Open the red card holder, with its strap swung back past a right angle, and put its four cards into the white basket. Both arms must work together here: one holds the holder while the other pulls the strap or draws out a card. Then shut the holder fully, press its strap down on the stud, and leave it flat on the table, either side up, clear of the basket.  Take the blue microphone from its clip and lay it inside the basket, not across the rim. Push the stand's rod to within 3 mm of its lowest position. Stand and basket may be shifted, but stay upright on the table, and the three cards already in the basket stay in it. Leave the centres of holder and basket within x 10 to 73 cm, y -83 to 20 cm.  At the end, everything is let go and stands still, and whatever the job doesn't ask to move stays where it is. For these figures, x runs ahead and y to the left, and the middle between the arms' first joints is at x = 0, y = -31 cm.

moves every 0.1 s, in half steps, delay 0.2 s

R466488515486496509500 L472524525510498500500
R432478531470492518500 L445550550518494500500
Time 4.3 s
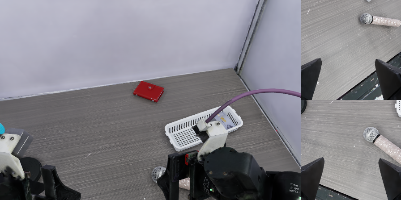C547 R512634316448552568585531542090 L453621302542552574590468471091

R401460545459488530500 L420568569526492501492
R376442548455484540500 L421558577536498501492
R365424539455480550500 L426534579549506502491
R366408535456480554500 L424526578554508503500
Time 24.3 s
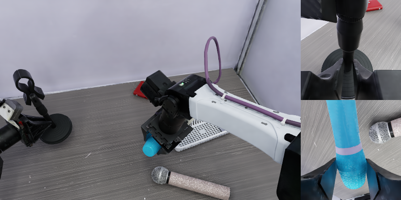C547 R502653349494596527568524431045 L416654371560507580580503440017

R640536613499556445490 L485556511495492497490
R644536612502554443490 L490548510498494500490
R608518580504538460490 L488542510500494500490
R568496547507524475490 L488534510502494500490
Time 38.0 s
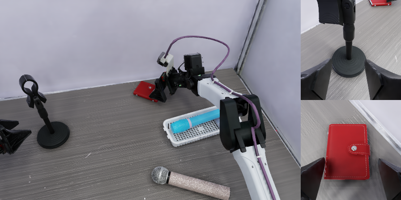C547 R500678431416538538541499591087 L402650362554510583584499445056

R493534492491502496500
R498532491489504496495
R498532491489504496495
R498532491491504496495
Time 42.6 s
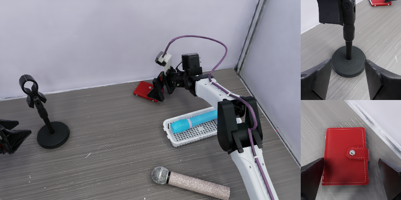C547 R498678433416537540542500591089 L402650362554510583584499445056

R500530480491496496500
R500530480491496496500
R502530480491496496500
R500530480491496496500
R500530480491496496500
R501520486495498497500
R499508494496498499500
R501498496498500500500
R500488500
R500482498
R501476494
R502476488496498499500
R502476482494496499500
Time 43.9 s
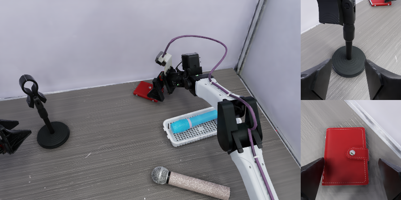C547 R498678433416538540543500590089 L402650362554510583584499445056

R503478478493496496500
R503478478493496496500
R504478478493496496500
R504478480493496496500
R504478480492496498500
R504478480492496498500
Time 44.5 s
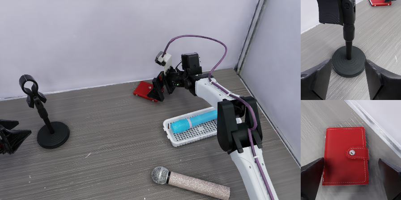C547 R498678433417538540543500590089 L402650362554510583584499445056

R504478480494496499500
R504478480494496499500
R504478480494496499500
R504468480494496499500
R504458480494496499500
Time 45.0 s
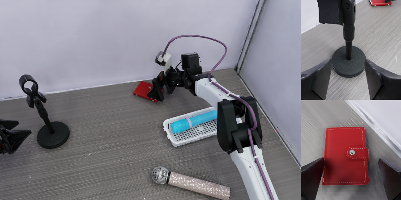C547 R498678433417539540543500590089 L402650362554510583584499445056

R503446486
R498424500505496503500
R498408512513496505500
R497404516517498508500
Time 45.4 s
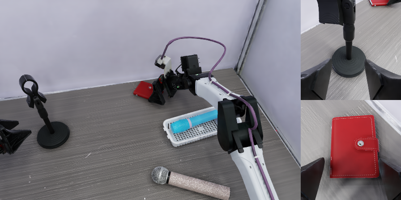C547 R499682428418545535543507590089 L402650362554510583584499445056

R494404521519498508500
R493408523523498509500
R493406525523498509500
R493406525523498509500
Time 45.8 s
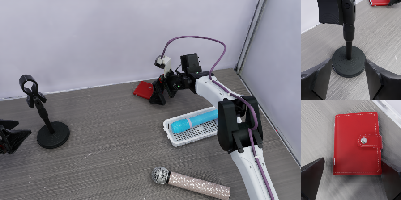C547 R500682427418547533542510590089 L402650362554510583584499445056

R493406525523498509500
R493408525523498509500
R494418521521498508500
R495440515515498507500
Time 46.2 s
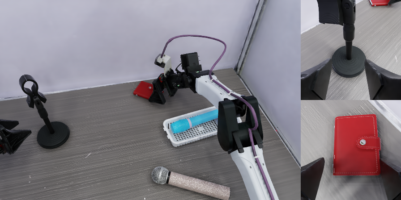C547 R500679428418546534542508590089 L402650362554510583584499445056

R496472509509498506500
R499504504
R502524498
R503528496494500499500
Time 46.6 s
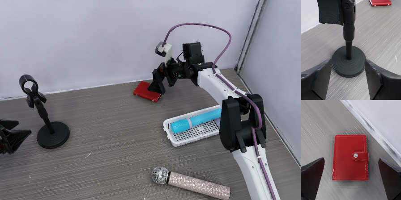C547 R498667431416540538542500591089 L402650362554510583584499445056

R501530494494500499500
R501530494492500498500
R503530495492500498500
R503530495492500498500
R501530494494500499500
R501530494494500499500
R501530494494500499500
R501522496
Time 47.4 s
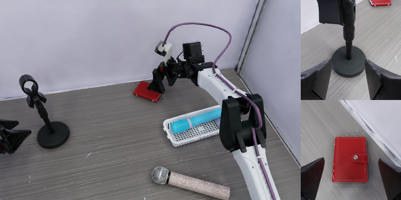C547 R498666431416539537541500591089 L402650362554510583584499445056

R500516498
R500512500
R500508500
hold
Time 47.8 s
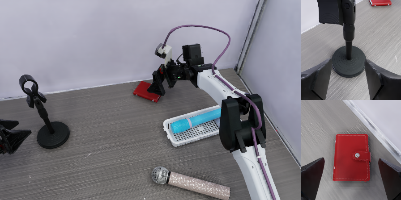C547 R498669430416540537541502591089 L402650362554510583584499445056

hold
R500494502
R500494502
R500494500
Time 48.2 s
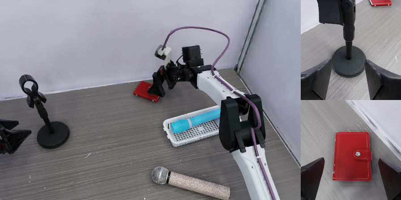C547 R498670430416540536541502591089 L402650362554510583584499445056

R500496500
R500508500
R500520500
R500530500
R498532502
R497532504500502500500
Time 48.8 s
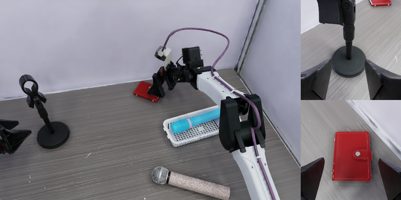C547 R498672430416540536541502591089 L402650362554510583584499445056

R498536502
R500536500
R502534502
R501524504
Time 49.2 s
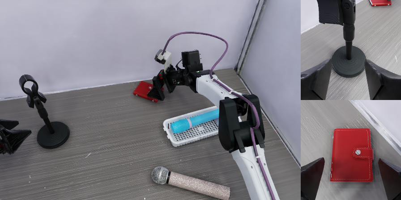C547 R498676430416540537541502591089 L402650362554510583584499445056

R501522504
R502522502
R502524502
R502528500
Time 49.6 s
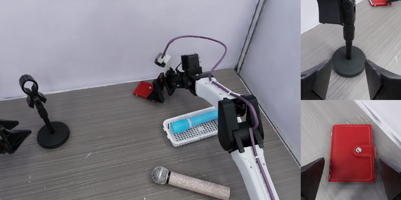C547 R498679430416540537541502591089 L402650362554510583584499445056

R502524500
R504520501
R502512502
R502510502
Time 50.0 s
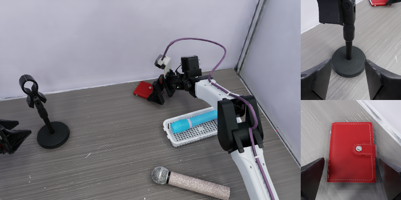C547 R498681430416540537541502591089 L402650362554510583584499445056

R502508502
R502508502
R504506503
R502504502
hold
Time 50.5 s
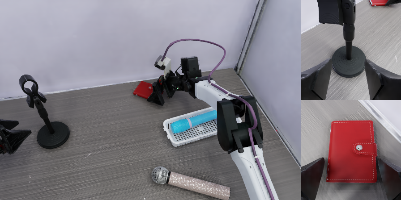C547 R498682430416540537541502591089 L402650362554510583584499445056

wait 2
R502498502
hold
R502498502500502498495
R502498502500500498495
R502498500500500500495
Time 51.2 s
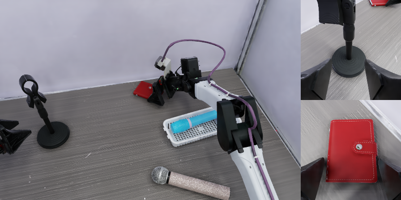C547 R498683430416540537541502591089 L402650362554510583584499445056

R500498500500500500492
R500498500500500500495
R498498500500500500492
R500498500500500500492
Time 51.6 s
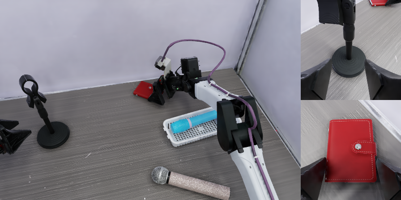C547 R498683430417540537542502591080 L402650362554510583584499445056

R500498500500500500495
R500498500500500500493
R500498500500500500495
R500498500500500500495
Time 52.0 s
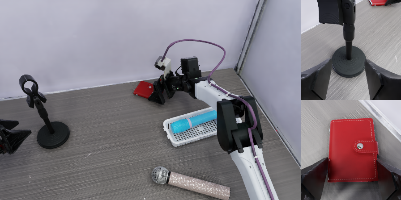C547 R498683430416540537542502591075 L402650362554510583584499445056

R500498500500500500506
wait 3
R498484498 L510510492495504503500
R497472495 L520518484492508507500
R488458479500496500500 L528526475490512510507
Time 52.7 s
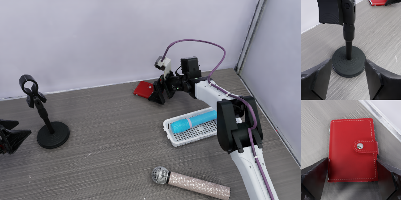C547 R498683430416540537542502591075 L402650362554510583584499445056

R479446463500494500500 L535528469487514512507
R464440437500488500500 L538524463489516512508
R447436420502482500500 L543518462489518512500
R444434427505480503500 L542514466492518511500
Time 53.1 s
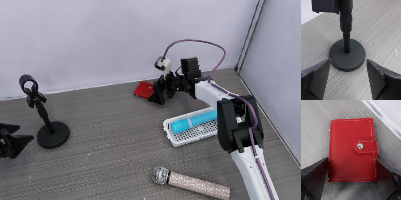C547 R498683428417542537542503591075 L403655360556516582583499444063

R439432428509476504500 L540516463490516508500
R441428430513474507500 L540516463491516506500
R448426428515472507500 L538512463492516507500
R441426422514470509500 L540512463492516507507
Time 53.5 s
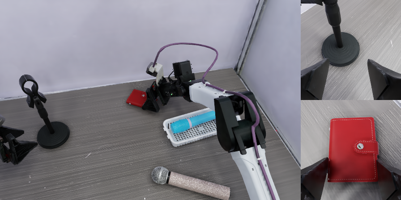C547 R491682417416545528536508593075 L406658357559523578580501440066

R435424419516466512500 L540514463492516507507
R431422418518464512500 L541514462491516506505
R431424418518462514500 L539514461491516506500
R434426417518462514500 L537514461491516506500
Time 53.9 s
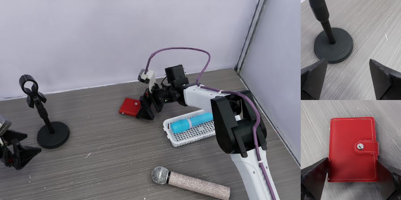C547 R484682405414547519526509596075 L409661354561528574577502436072

R436428415516462513500 L537514461491516506500
R454432437514470513500 L531508468493514505500
R452434435514468513500 L531506468495514505507
R452438429512466513500 L529504469495514505507
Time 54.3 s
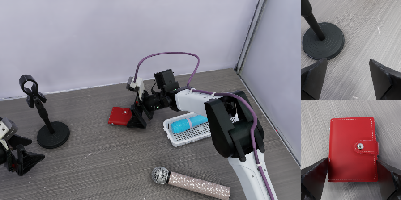C547 R475680394411545507512508599075 L412664351564533569573501432072

R446442415510462512500 L531504468494514507505
R442444406508460512500 L532506466492514507500
R437444399508456512500 L532506464492516509500
R442444404506458511500 L530506465492514509500
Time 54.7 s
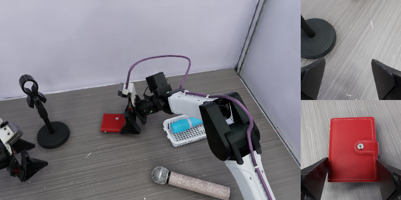C547 R469680386411545497500506600075 L415666348567537565569501428079

R443446409505458513500 L530506463492516509507
R445444413507460514500 L530504463492516511507
R449442430509464516500 L527500467494516509505
R446450427507462516500 L528502465492518511500
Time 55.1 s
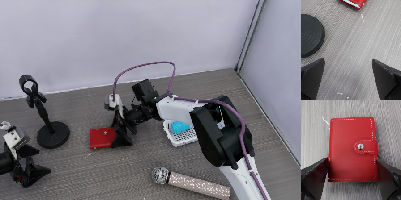C547 R461681372413545482483508598075 L418669343569542559565499424083

R445458423505460515500 L528502463492520511500
R457464440503468515500 L523496470494516509500
R461486435498468512500 L521498476496514507505
R469504434494470507500 L518496481497510505505
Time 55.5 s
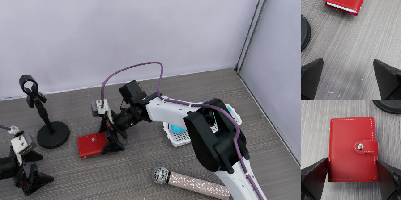C547 R453677363415544471469503595075 L421672339571548552560499420085

R470504439494472507500 L517496485499510504500
R473502443494474507500 L517496489500508502500
R476496448494476509500 L516496493
R478492457496478511500 L515498495
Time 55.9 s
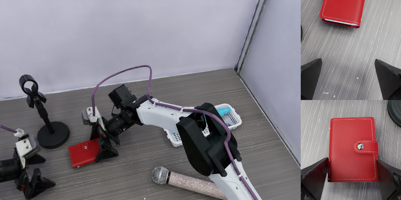C547 R449679356418544463460503591075 L423674337572551548556499417090

R485490466496484511500 L515498495
R490494471496486509500 L513500495
R491494476496488509500 L513504497
R491500476494488509500 L515506497
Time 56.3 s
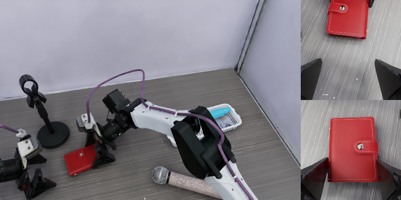C547 R446681352421544458454503589075 L423674337572551547555500417090

R490498478494488509500 L515506495
R490498480494488509500 L516512493
R490498480496490511500 L516516491495500497500
R492498478494490509500 L516518491493500496500
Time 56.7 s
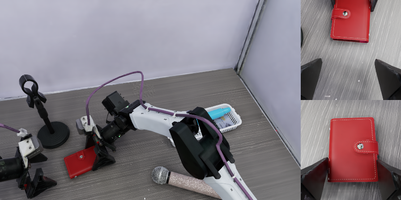C547 R446683352421544457453503588075 L424673338572551548555502416090

R492498478494490509500 L517518487493500496500
R494498478494490509500 L515518487493502496500
R494498478494490509500 L513514484493502496500
R494498478494490509500 L513514484491502496500
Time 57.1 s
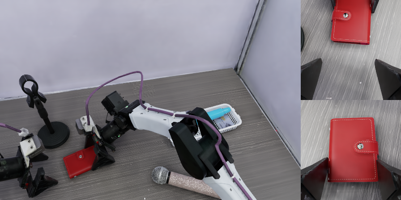C547 R446683352421544457453502588075 L424674339571551549555503417090

R494498478494492509500 L513512484493502496500
R496498481494492507500 L513512484493502494500
R497498483495494505500 L513512484493502494500
R499500487495496503500 L511510488493500496500
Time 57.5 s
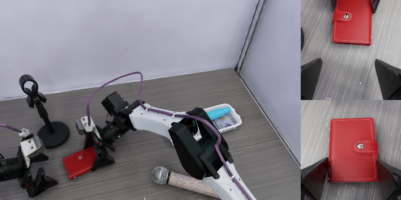C547 R445683351421542455451502587075 L424674339571551548555503416090

R501500494 L508504491
L505500495
R504502503
R504502503
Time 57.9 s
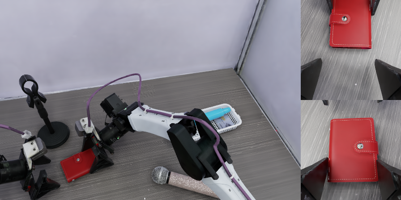C547 R445682349422539452449503586075 L426676338572551547555500416090

R504502503
R504500503
R504500503
hold
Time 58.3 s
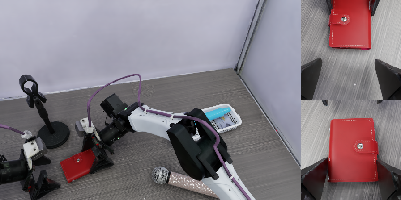C547 R445682349422539452448502586075 L426676337572551547555499416090

hold
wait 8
R502500500500500498514
R502500500500500498505
hold
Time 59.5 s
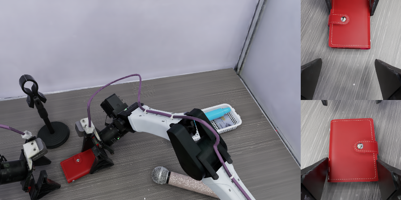C547 R445683348422539452448503586076 L426676337572551546555498416090

R500500502502502498495
hold
hold
R501500504
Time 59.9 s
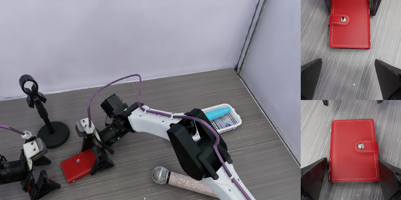C547 R445683348422539451448503585080 L426676337572551546555498416090

R501496504502502498509 L507496506
R503492505502500498510 L512496509
R506476509502498498508 L527496518502502500500
R510458512 L541494527
R514444513500502500500 L548494536504504501500
R517432518503506505500 L547494540
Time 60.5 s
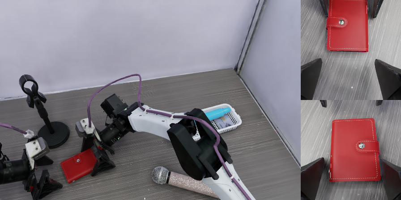C547 R445682348422540451448504585089 L428676337573551545554497416090

R525426517504520509495 L534498542
R530416514506532509495 L526500544505496505500
R527412516509542514495 L512506539505496505500
R511408527514548519492 L505512536505496505500
